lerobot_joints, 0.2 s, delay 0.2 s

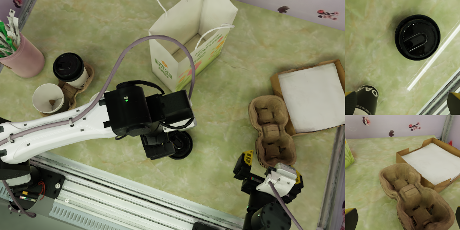R joints -4 19 21 -23 0 0, 240 -320 185, 93 -6 -35, -7 -100 0, 92. L joints -57 115 115 -81 0 0, 230 -38 174, 8 -13 -99, -83 -56 1, 87. Camera 116 -116 888, 22 8 -97, 31 -95 -1
{"right_j1.pos": -3.7, "right_j2.pos": 18.8, "right_j3.pos": 21.5, "right_j4.pos": -23.2, "right_j5.pos": 0.1, "right_j6.pos": -0.3, "right_grip.pos": 99, "left_j1.pos": -56.5, "left_j2.pos": 114.7, "left_j3.pos": 114.9, "left_j4.pos": -80.9, "left_j5.pos": 0.2, "left_j6.pos": -0.4, "left_grip.pos": 94}

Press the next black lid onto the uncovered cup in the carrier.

{"right_j1.pos": -3.7, "right_j2.pos": 18.8, "right_j3.pos": 21.5, "right_j4.pos": -23.2, "right_j5.pos": 0.1, "right_j6.pos": -0.3, "right_grip.pos": 100, "left_j1.pos": -58.9, "left_j2.pos": 117.0, "left_j3.pos": 107.7, "left_j4.pos": -71.4, "left_j5.pos": -0.1, "left_j6.pos": 0.0, "left_grip.pos": 94}
